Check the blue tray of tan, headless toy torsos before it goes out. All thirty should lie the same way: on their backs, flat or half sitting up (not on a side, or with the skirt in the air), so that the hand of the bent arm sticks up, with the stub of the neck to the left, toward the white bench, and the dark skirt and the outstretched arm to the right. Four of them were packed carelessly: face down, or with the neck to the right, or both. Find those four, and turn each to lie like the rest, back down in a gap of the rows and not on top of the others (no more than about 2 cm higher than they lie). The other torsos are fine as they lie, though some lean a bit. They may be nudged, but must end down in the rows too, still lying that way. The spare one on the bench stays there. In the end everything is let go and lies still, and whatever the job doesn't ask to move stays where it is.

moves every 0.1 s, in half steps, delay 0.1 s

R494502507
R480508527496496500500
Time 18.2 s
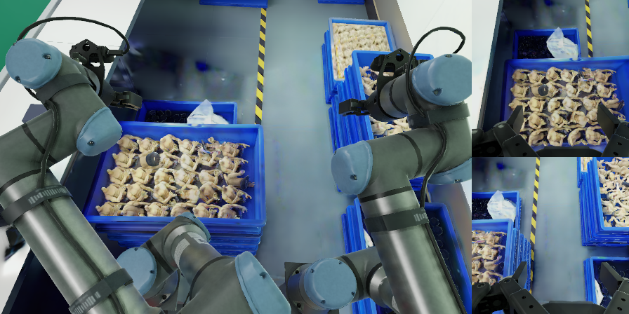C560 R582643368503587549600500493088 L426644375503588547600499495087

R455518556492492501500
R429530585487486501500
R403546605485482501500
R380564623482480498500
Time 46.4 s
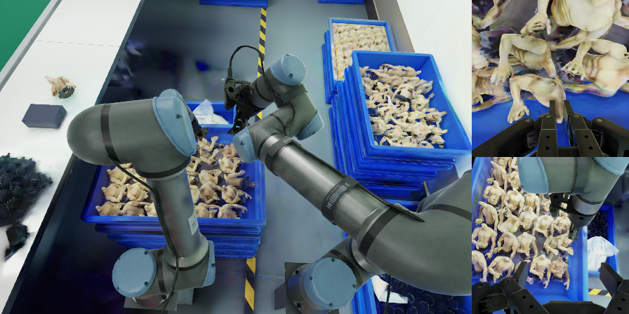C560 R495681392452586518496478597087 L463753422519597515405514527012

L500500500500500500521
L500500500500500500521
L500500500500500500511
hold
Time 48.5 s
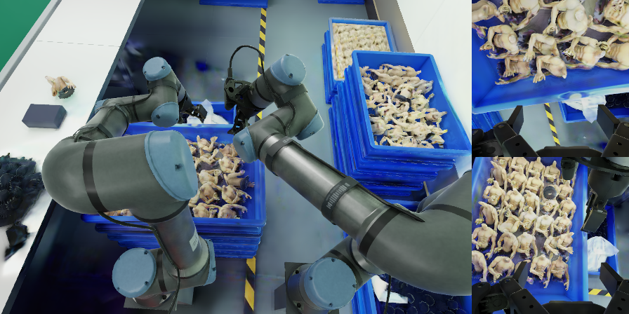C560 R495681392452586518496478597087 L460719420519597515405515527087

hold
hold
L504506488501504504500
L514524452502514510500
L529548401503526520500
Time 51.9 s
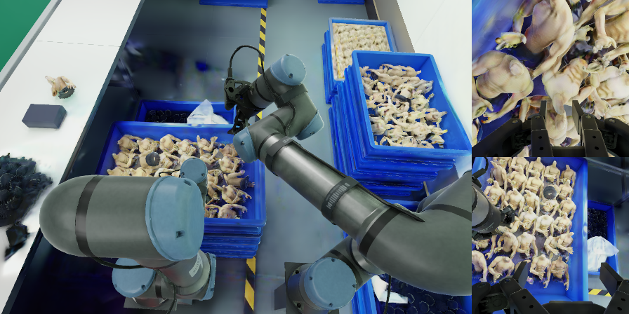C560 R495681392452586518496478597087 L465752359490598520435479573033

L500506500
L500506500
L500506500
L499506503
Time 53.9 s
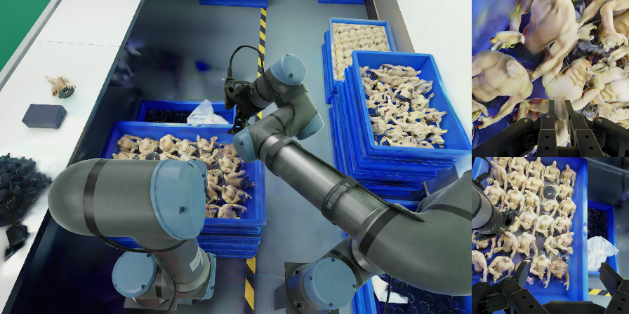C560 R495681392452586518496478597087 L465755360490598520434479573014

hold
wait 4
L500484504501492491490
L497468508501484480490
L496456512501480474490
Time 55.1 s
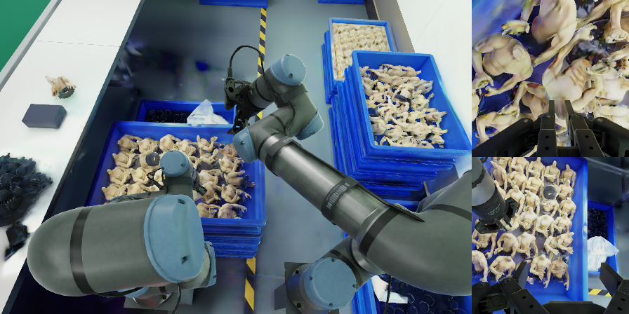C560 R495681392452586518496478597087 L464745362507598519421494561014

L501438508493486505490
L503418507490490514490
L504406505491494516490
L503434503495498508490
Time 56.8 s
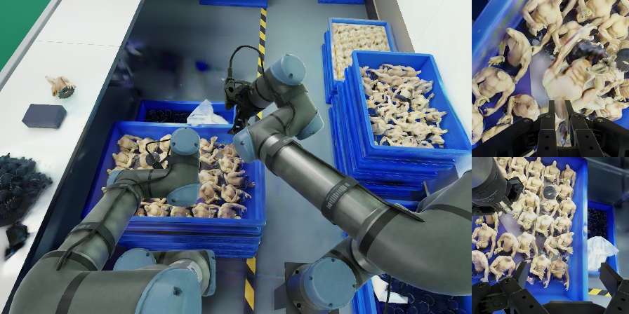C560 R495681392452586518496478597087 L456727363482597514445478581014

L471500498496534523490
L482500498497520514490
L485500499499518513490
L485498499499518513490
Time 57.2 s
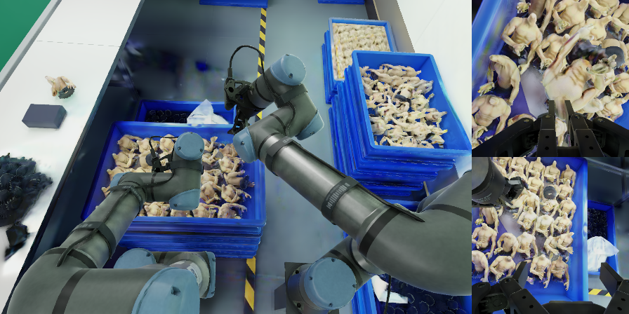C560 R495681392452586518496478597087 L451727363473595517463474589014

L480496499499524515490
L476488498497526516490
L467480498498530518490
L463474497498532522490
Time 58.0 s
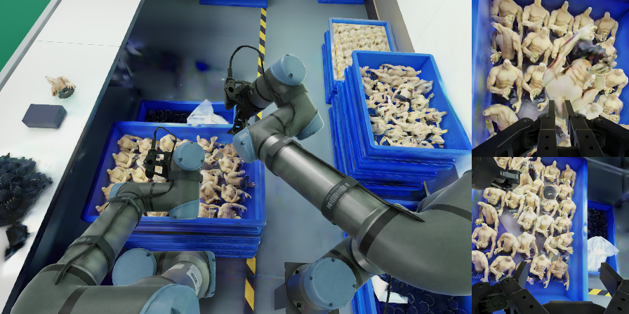C560 R495681392452586518496478597087 L442722362460588525514479597014

L500498500451608529490
L500500500452608531490
L500500500452606531490
L499500503454606530490
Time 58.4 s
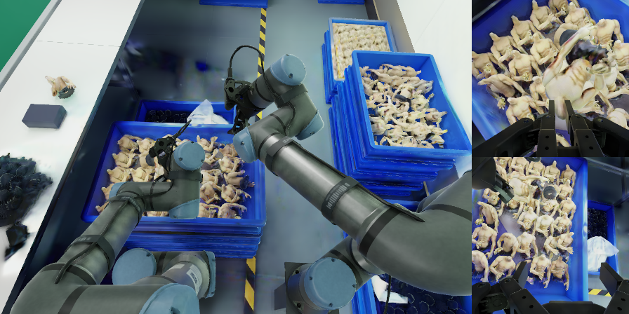C560 R495681392452586518496478597087 L442722362460588525574515565014

L500500500452606531490
L501498502452606531490
L500500500452606531490
L498500501452606531490
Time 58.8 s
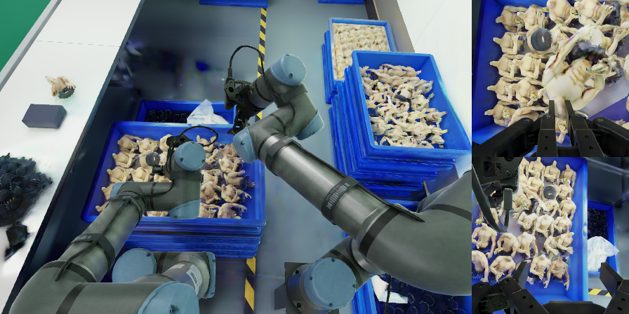C560 R495681392452586518496478597087 L442722362460588525591542496014

L500500500452608531490
L500500500452608531490
L500500500452608531490
L500500500468566518490
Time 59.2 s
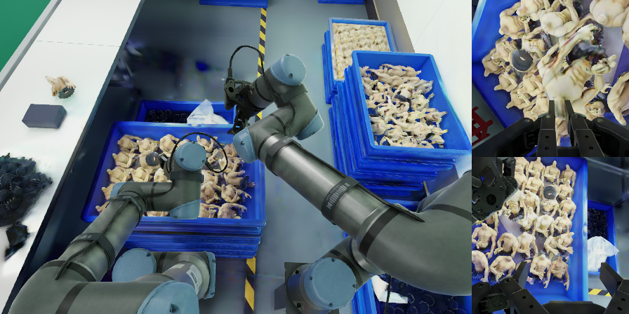C560 R495681392452586518496478597087 L442722362460588525554545428014

L500498500488526507490
hold
hold
hold
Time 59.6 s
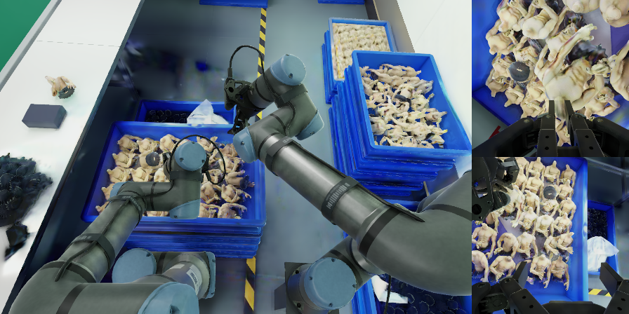C560 R495681392452586518496478597087 L442722362460588525535540415014

hold
L500508500501500502490
L501516502499502503490
L500522500
L500522500498502505490
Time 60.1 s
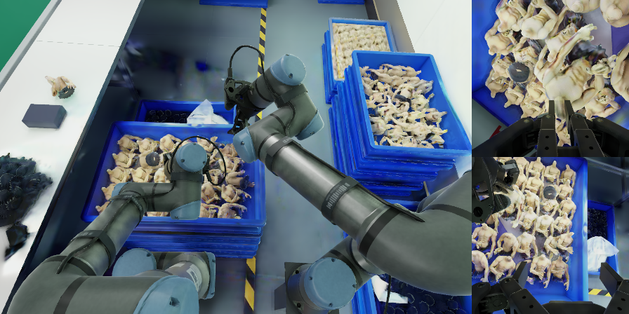C560 R495681392452586518496478597087 L442724363460588525535540415014

L502522499
L503522501498502505490
L502522499
L500522500500504504490
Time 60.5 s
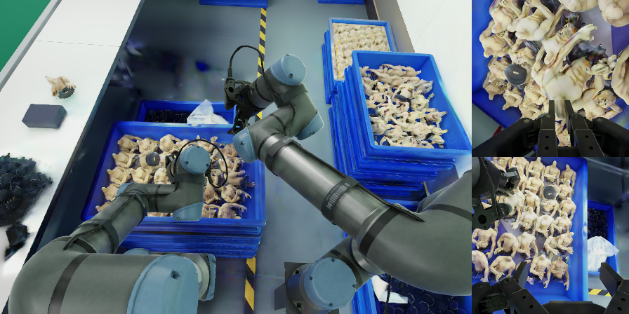C560 R495681392452586518496478597087 L442727363458587525533540414014

L500522500
L501522502498504505490
L502522499
L502522499496504501490
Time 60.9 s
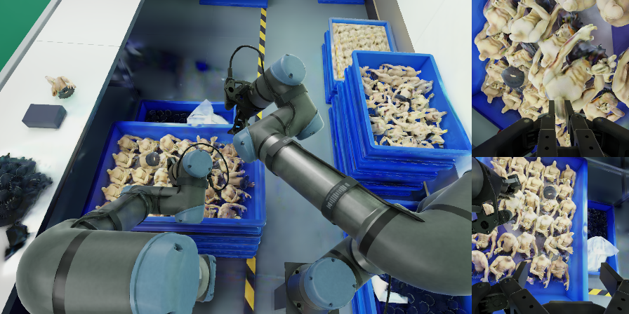C560 R495681392452586518496478597087 L442732363456586525530540414014

L503522501497504499490
L503522501495504498490
L503522501494504496490
L503522501494506496490
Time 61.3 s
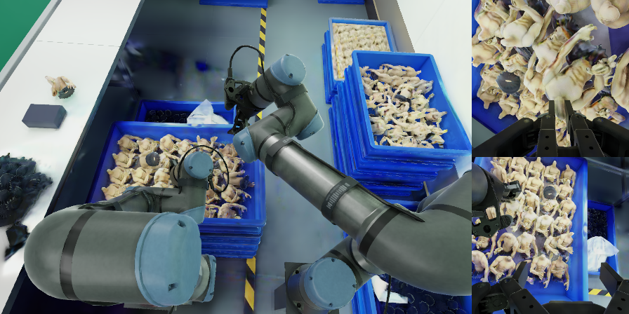C560 R495681392452586518496478597087 L443736363457587524528538412014

L503522503494506496490
L503522501494506496490
L501516502495504498490
L500518500496502495490
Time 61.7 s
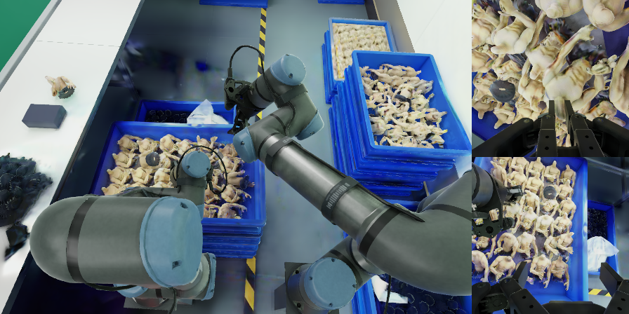C560 R495681392452586518496478597087 L443739363461589522526534410014

L499520498495502491490
L499522498496502489490
L500522500496502489490
L502520499495500491490
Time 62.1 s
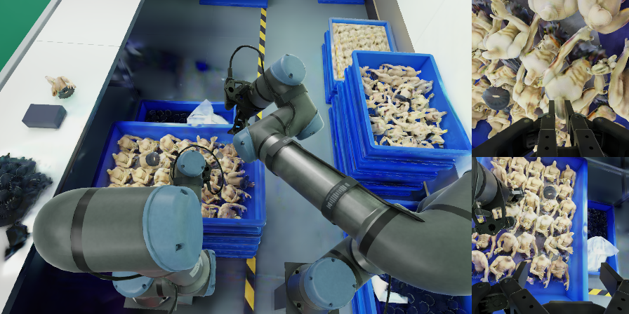C560 R495681392452586518496478597087 L443743363466592520526530408014

L499518498496500491490
L499514496496500491490
L497514497498498490490
L499512498497498493490
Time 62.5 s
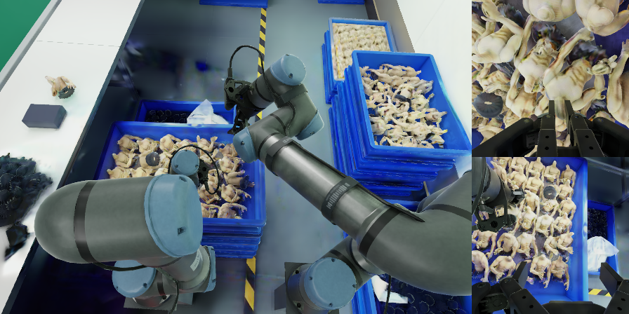C560 R495681392452586518496478597087 L443746363471594518528526408014

L499512496497498493490
L499512498497500493490
L499510496498498494490
L499508498500498496490
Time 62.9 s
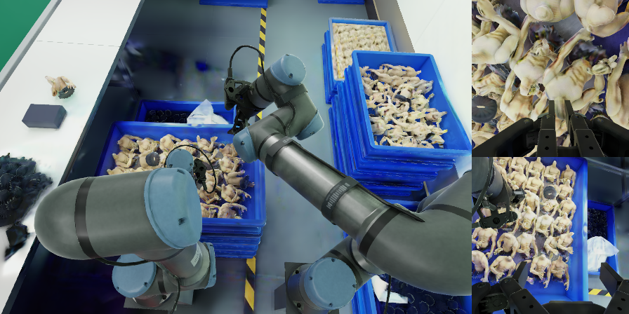C560 R495681392452586518496478597087 L443748362476596516530524408014

L499506498500498496490
L499508498
L499506498499500496490
L499506498
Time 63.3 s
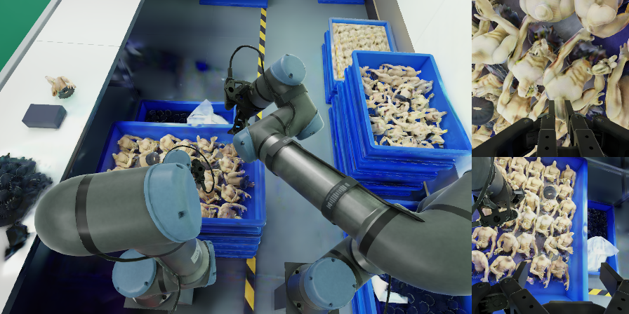C560 R495681392452586518496478597087 L442749362478596516532523408014

L497506499498500494490
L499506498
L499506498499498496490
L499506498499498496490
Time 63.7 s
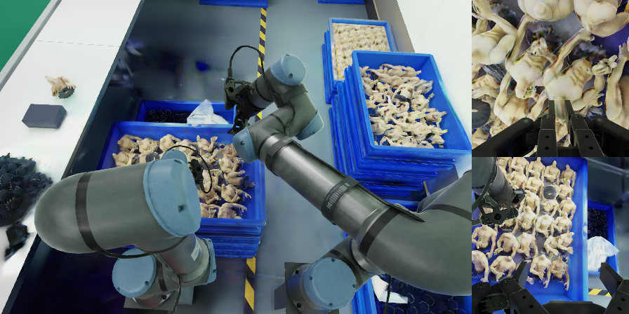C560 R495681392452586518496478597087 L442750362481597515532521408014

L500506500
L499506498499500496490
L499506498
L499506498499500496490
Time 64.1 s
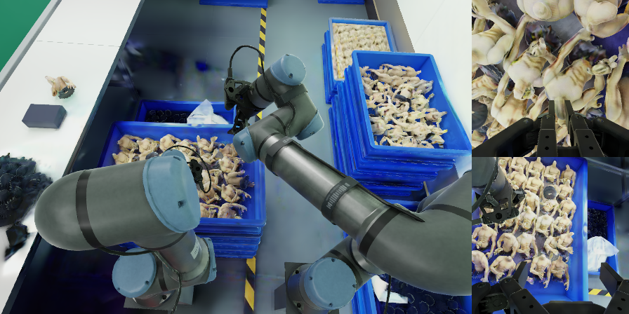C560 R495681392452586518496478597087 L442751362482597515534520408014

L500506500
L502504499
hold
hold
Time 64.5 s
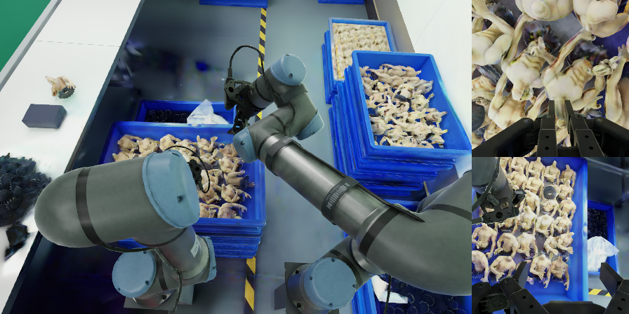C560 R495681392452586518496478597087 L442752362484598514534519408014

hold
L500500500499500498520
L500500500499500498520
L498500501500500500520
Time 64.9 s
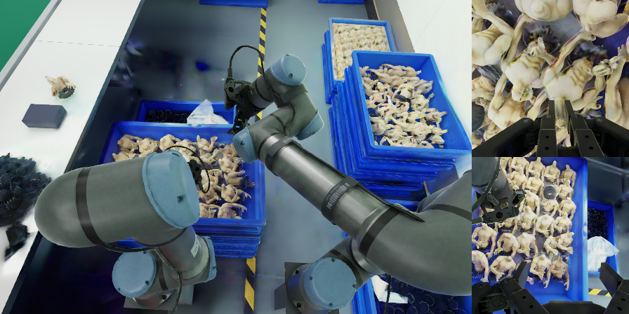C560 R495681392452586518496478597087 L442752362484598514534519408018

L500500500500500500510
hold
hold
hold
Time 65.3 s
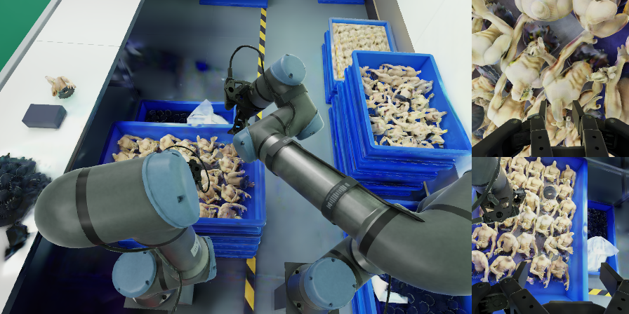C560 R495681392452586518496478597087 L442752361485598514534518408033

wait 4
L503474497
L508448493
L508420493503500501540
L506412493503500501540
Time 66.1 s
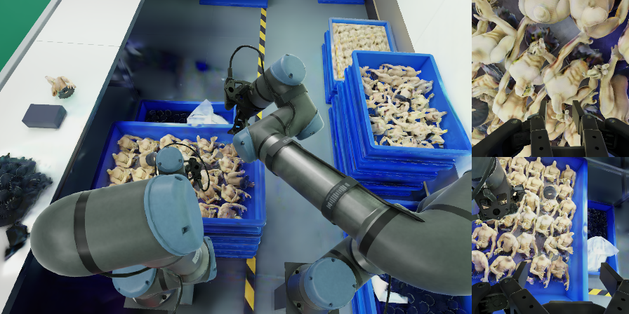C560 R495681392452586518496478597087 L443746361485598514534518408034

L503402497501500502540
L504396499500500500540
L504394499500500500528
L503394497500500500517
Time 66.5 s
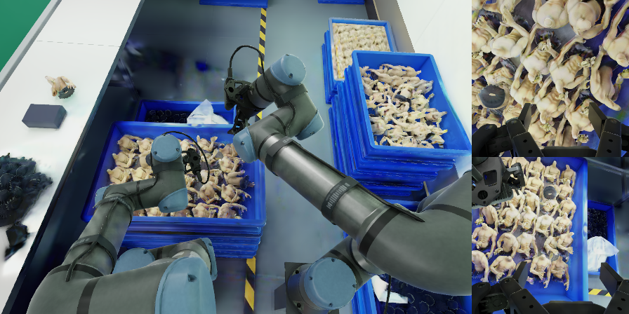C560 R495681392452586518496478597087 L444728360484598514534519408077

L502434499500500500505
L500472500
hold
hold
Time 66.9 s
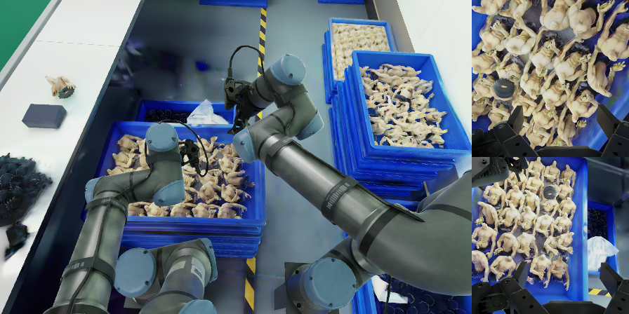C560 R495681392452586518496478597087 L444717360484598514534519408087

hold
L500502500500498500500
L497504503502494499500
L495506510502486499500
L491506516504478499500
L489506521506472498500
L485508527507466497500
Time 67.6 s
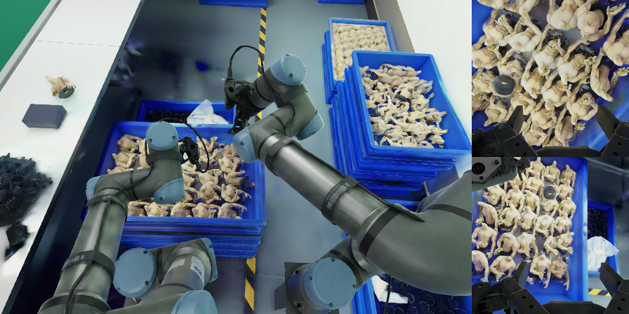C560 R495681392452586518496478597087 L443718362484598515543520412087

L482512532509462495500
L481514535509456495500
L479516536511452494500
L476518539511448494500
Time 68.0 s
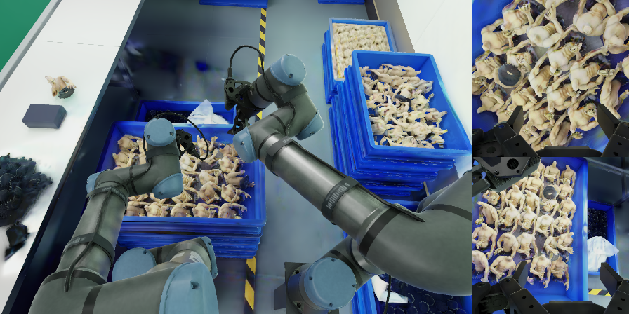C560 R495681392452586518496478597087 L440721367483597516564523427087

L473520542512444493500
L474522544514442492500
L471526543514440492500
L471528543514438492500
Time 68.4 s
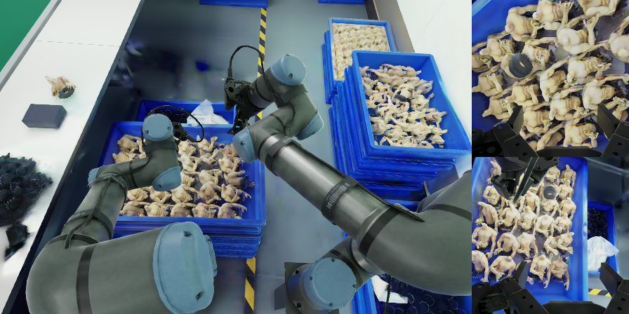C560 R495681392452586518496478597087 L435725375482597517587524456087

L469530544514436492500
L469530542516436492500
L468532540516436492500
L469534537516438492500
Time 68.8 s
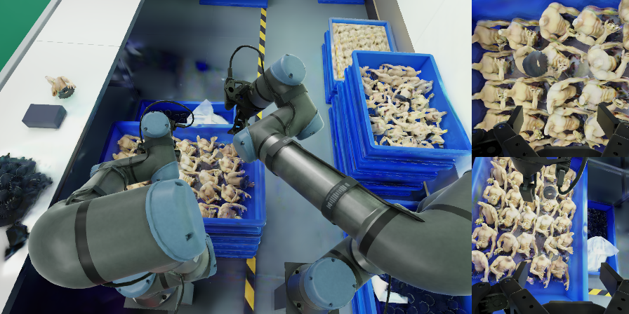C560 R495681392452586518496478597087 L430730382480596519598521497087

L469536537516438492500
L470536535516440492500
L472534532516442492500
L473534530516446492500
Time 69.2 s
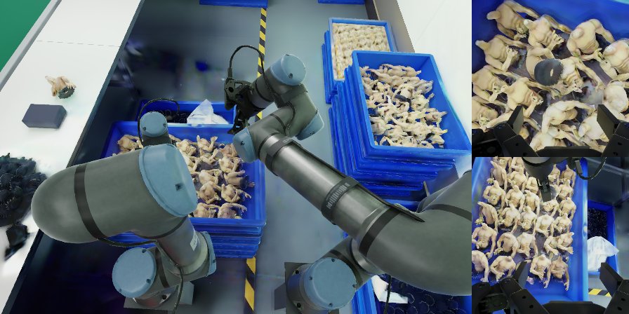C560 R495681392452586518496478597087 L425737389477595520592514537087

L473532525514450492500
L474530523512454493500
L477528519512458493500
L481526518511464494500
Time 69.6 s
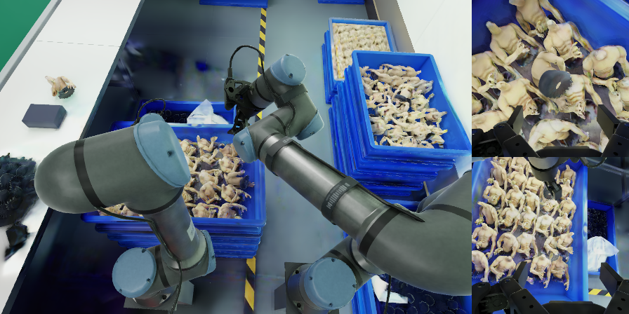C560 R495681392452586518496478597087 L420743393475595521576505565087

L484522515509470495500
L487518511507476495500
L490512508506482498500
L493508505504488499500
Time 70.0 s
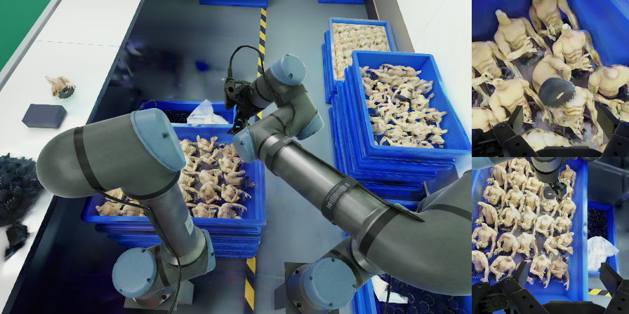C560 R495681392452586518496478597087 L418747396475594522563499578087

L497502503
hold
hold
hold
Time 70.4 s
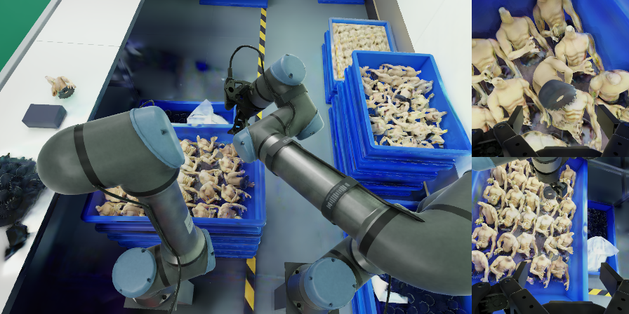C560 R495681392452586518496478597087 L417747396474594522560498580087

hold
L497508503497500499494
L495516504495500498494
L493520505495500498495
L493520505495500498500
L493520505493500498500
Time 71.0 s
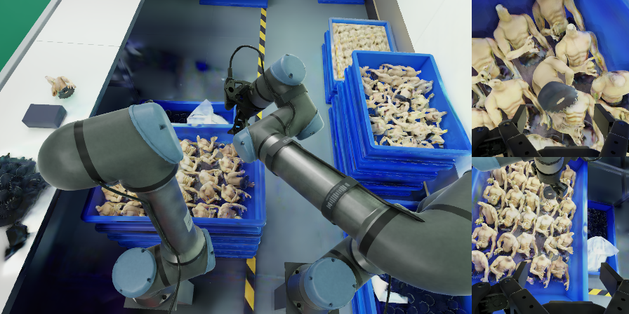C560 R495681392452586518496478597087 L416750397475595519560499580081

L493520505493500498500
L495520504493500498500
L495518504
L495512504497500497500
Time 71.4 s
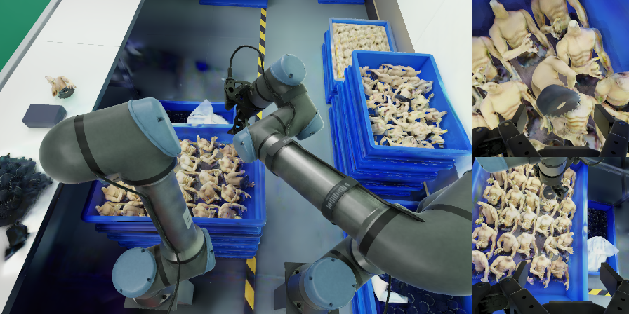C560 R495681392452586518496478597087 L415753398476596516560502580081

L494510502
L496510501
L498514501
L498512501
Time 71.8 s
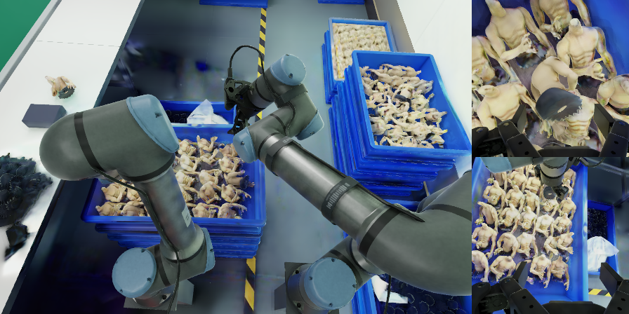C560 R495681392452586518496478597087 L415755398477596515560502580081

L498512501
L496510501
L496510501
L496508501
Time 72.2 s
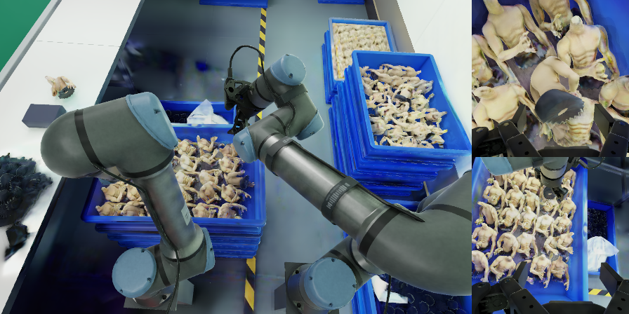C560 R495681392452586518496478597087 L414757398477596514560502580081

L498506501
L499506503
L499506503
L498506501
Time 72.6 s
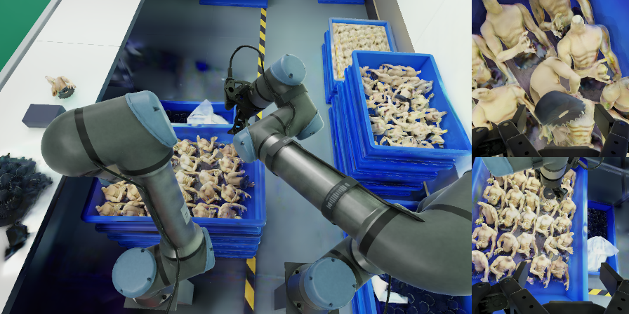C560 R495681392452586518496478597087 L414759399477596514560502580081

L498504501
L498506501
L500506500
L498506501
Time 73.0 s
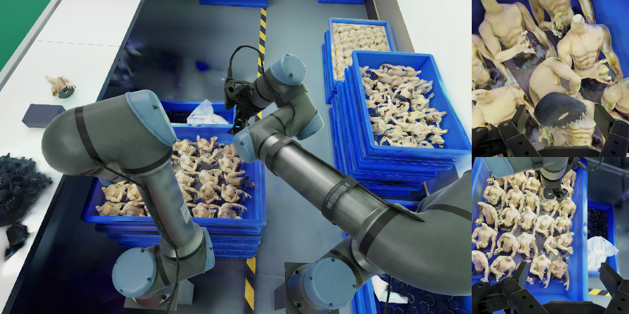C560 R495681392452586518496478597087 L414760399477596514560502580081

L498506501
L498506501
L499506503
L499504503
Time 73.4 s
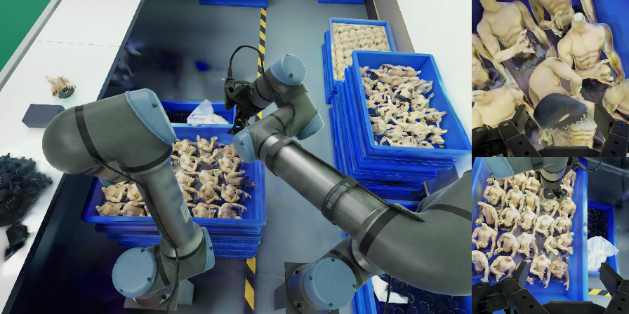C560 R495681392452586518496478597087 L413760399477596514560502580081

L498502501500500500460
L500500500500500500460
L500500500500500500460
L500500500500500500460
